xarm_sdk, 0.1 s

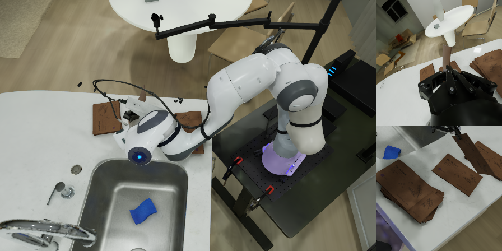R 461 -424 170, -37 -77 -52, -68 61 -41, 2. Camera 681 196 1039, -33 -44 -84, -81 59 1
arm.set_servo_cartesian([461.0, -423.6, 169.7, -141.5, -48.5, -162.5])
arm.set_gripper_position(19)

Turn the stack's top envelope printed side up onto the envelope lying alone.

arm.set_servo_cartesian([470.1, -431.8, 166.6, -176.2, -59.8, -119.9])
arm.set_gripper_position(0)
